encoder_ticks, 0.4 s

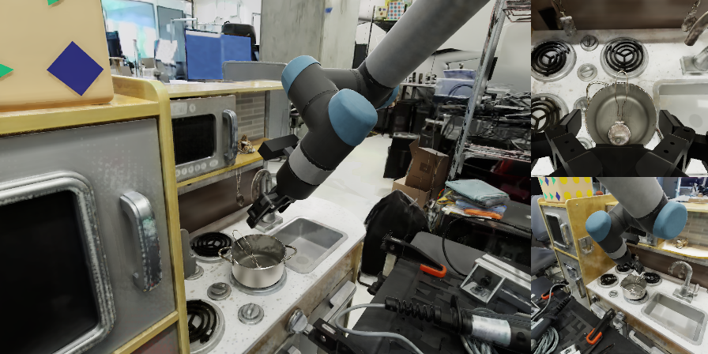R joints -201 -56 101 13 78 -198, 591 -29 244, 57 0 -82, 0 -100 0, 85. Camera 229 398 548, 61 -71 -36, -75 -66 4
-239,1408,3194,2194,2937,-203,85

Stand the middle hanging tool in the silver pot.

-242,1378,3183,2305,2963,-214,85
